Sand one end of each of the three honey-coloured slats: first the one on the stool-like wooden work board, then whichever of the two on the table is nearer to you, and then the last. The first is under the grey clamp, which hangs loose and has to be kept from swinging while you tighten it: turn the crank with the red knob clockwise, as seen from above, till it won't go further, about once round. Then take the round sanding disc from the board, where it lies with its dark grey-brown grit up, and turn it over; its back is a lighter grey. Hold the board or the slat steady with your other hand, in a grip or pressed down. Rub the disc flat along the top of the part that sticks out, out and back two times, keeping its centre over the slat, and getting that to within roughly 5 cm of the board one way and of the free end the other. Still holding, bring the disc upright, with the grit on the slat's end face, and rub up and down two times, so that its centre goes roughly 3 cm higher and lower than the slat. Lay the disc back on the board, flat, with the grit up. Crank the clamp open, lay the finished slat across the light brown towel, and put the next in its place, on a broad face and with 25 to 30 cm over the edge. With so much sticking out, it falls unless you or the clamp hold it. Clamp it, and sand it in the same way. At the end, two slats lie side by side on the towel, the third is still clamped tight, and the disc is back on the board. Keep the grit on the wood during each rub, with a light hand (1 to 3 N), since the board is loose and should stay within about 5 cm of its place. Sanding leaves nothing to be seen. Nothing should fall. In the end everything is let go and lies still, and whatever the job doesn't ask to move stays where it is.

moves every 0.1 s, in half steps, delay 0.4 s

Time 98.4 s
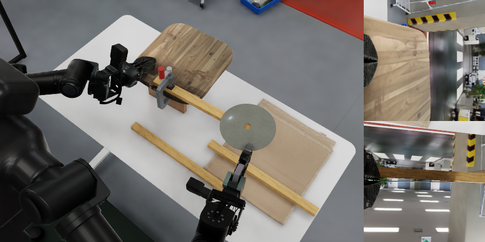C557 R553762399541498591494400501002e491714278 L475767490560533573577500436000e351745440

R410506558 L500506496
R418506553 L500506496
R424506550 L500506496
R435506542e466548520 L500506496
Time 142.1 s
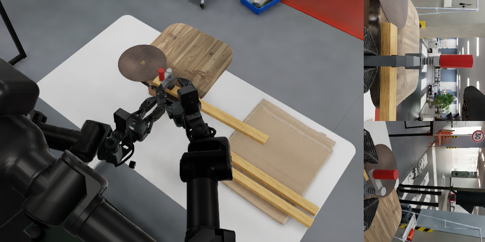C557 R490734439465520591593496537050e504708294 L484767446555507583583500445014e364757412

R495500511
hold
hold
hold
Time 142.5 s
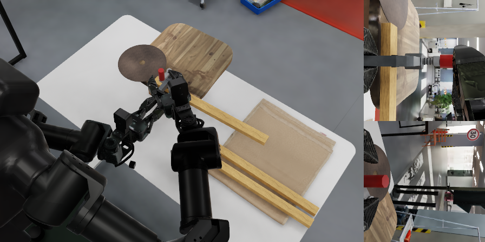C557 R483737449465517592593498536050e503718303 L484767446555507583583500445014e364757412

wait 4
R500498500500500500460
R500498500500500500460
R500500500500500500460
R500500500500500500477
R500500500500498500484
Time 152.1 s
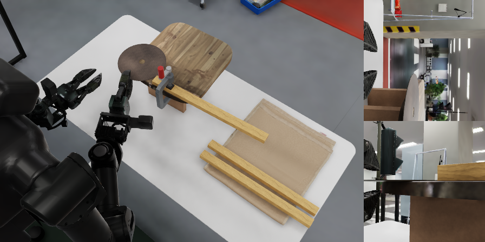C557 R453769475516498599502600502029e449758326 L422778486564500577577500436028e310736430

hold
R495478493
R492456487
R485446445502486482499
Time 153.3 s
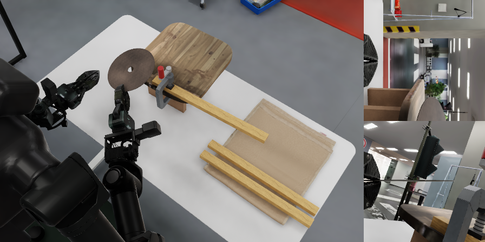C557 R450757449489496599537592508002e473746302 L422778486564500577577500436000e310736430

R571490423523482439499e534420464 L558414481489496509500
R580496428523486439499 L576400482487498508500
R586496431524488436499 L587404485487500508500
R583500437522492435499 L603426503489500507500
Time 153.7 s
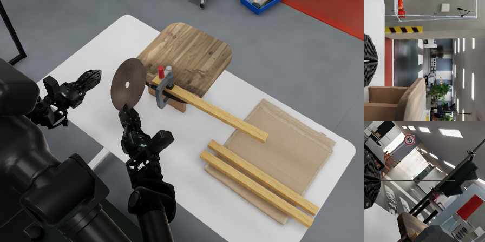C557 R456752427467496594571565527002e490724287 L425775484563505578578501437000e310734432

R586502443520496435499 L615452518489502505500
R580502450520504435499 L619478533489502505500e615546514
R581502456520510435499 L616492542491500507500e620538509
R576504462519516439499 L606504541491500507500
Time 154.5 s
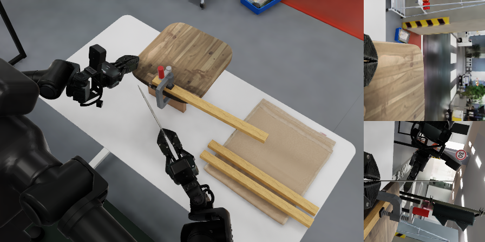C557 R486750403457503590588477542002e499702281 L461759485560529574578500437000e336742440

R563506500513528440499 L500534500
R545508523509530442499 L498526498
R533516538503534445499 L498522498
R518514562500538450499 L498514498
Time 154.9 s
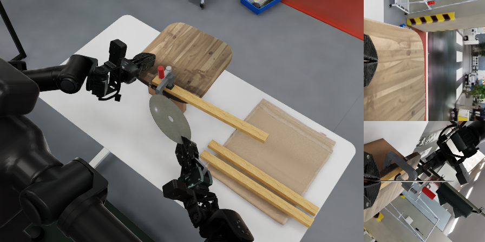C557 R501750397475504597573435521002e501695281 L475762490560533573577500436000e351743442

R512516579498544452499 L498508500
R509508592500546456499 L498508498
R514504595502548455499e398730509 L498508498
R491508574505530473499e419670532 L498508498
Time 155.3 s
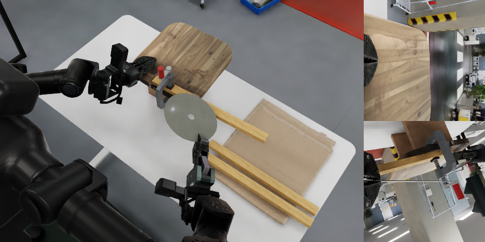C557 R516754403506505600534406502002e502689283 L476767490560533573577500437000e351744440

R476522549502514486499 L498508498
R487516524499506492499 L498508498
R493508507 L498508498
L498508498
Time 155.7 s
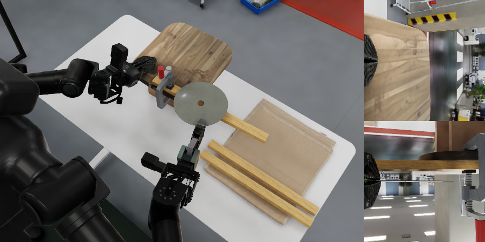C557 R518758419536500593501400500002e490719281 L476767490560533573577500437000e351744440

L498506498
L498506500
L498506498
L498506498
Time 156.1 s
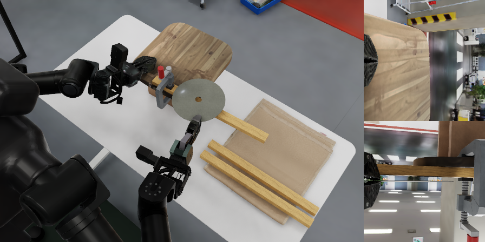C557 R516761424540498592496400500002e485730286 L476767490560533573577500437000e351745440

L498506500
L498506500
L498506498
L498506498
L498506500
L498506500
R498506502498498498499 L498506498
R497514504 L498506498
R497514504 L498506500
R495510505 L498506500
R517506490 L498506498
R537504475 L498506498
R564502460 L498506500
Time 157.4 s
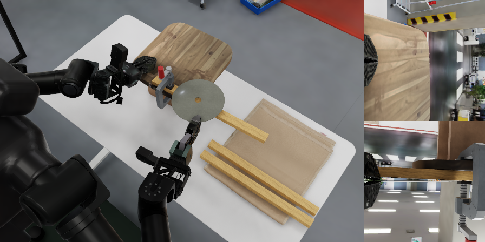C557 R516762424540498592495400501002e485730286 L476767490560533573577500437000e351745440

R573502453 L498506500
R582502447 L498506498
R586502445 L498506498
R592502442 L498506500
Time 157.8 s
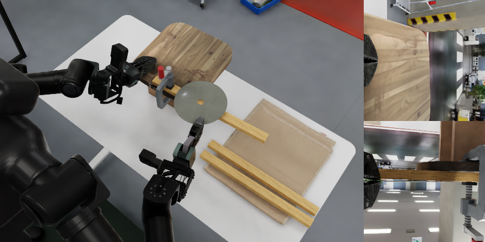C557 R518763422539498592496400500002e486729285 L476767490560533573577500437000e351745440

R594502442 L498506500
R592502442 L498506498
R590502442 L498506498
R584502445 L498506500
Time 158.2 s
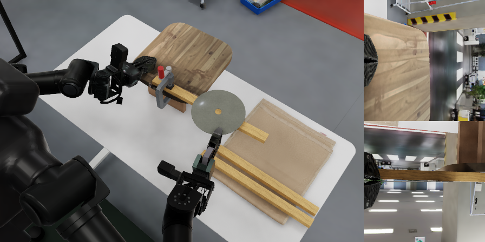C557 R535763411539498592496400499002e491717281 L476767490560533573577500437000e351745440

R580502448 L498506500
R573502455e502498502 L498506498
R567500459e500504504 L498506498
R519500490 L498506500
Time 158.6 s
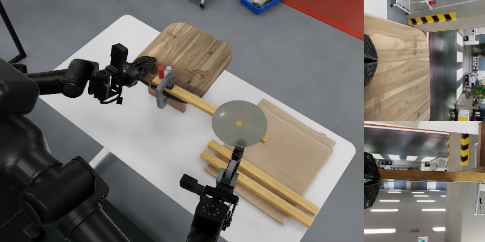C557 R551763400539498592496400499002e495710281 L476767490560533573577500437000e351745440

R476500517 L498506500
R438504540 L498506498
R429504545 L498506498
R418504551 L498506500
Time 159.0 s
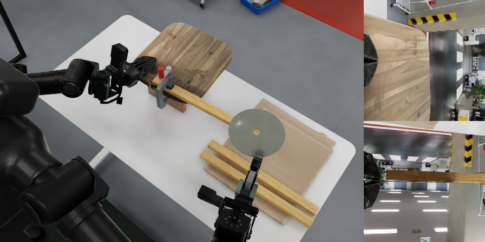C557 R563763393539498592495400500002e496709281 L476767490560533573577500437000e351745440

R414506553 L498506500
R408508556 L498506498
R406506558 L498506498
R408504558 L498506500
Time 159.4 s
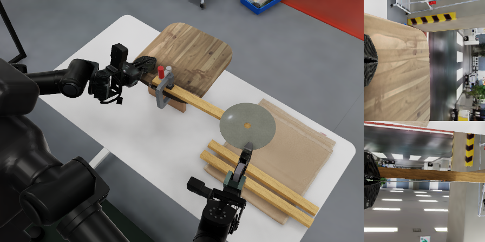C557 R553762400540498591494400500002e495711280 L476767490560533573577500437000e351745440

R410504556 L498506500
R418504551 L498506498
R421504548 L498506498
R433504543e468550518 L498506500
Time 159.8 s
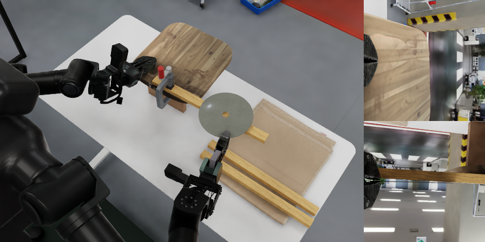C557 R536763411540498592494400501002e490718281 L476767490560533573577500437000e351745440

R440504538e468546518 L498506500
R489504505 L498506498
R530504480 L498506498
R564502460 L498506500
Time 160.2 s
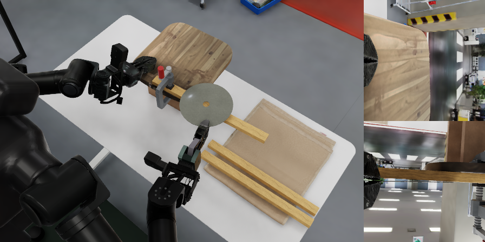C557 R521762421540498592494400500002e485728284 L476767490560533573577500437000e351745440

R573502455 L498506500
R582502447 L498506498
R588502445 L498506498
R592502442 L498506500
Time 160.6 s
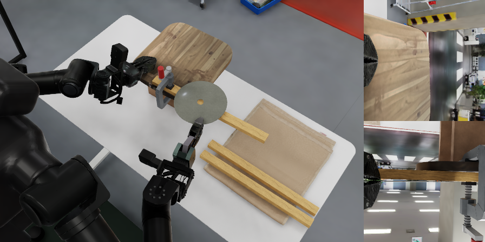C557 R519763421539498592496400500002e484729284 L476767490560533573577500437000e351745440

R591502440 L498506500
R591502440 L498506498
R590502442 L498506498
R584502447 L498506500
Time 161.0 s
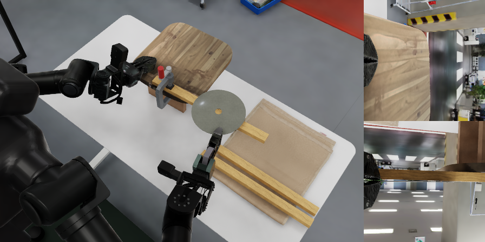C557 R535763411539498592496400499002e489719281 L476767490560533573577500437000e351745440

R580502450 L498506500
R573500455 L498506498
R567500459 L498506498
R519500490 L498506500
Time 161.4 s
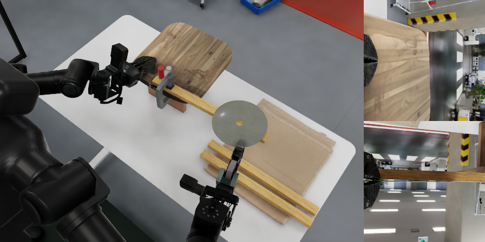C557 R551763400539498592496400499002e494712280 L476767490560533573577500437000e351745440

R476502517 L498506500
R438504540 L498506498
R427504545e481520490 L498506498
R418504551e477530491 L498506500
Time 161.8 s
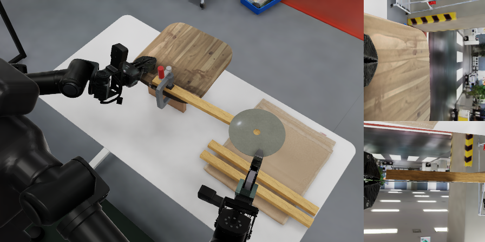C557 R563763393539498592495400500002e495710281 L476767490560533573577500437000e351745440

R416504551 L498506500
R410502556 L498506498
R406506558 L498506498
R408504558 L498506500
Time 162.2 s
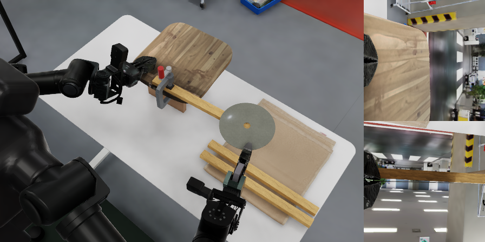C557 R555763399540498592494400501002e494712280 L476767490560533573577500437000e351745440

R410504558 L498506500
R416504553 L498506498
R422504550 L498506498
R433504543 L498506500
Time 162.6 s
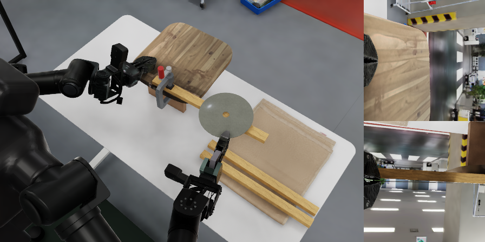C557 R536763411540498592494400501002e488720280 L476767490560533573577500437000e351745440

R440504538 L498506500
R466504520 L498506498
R487504508 L498506498
L498506500
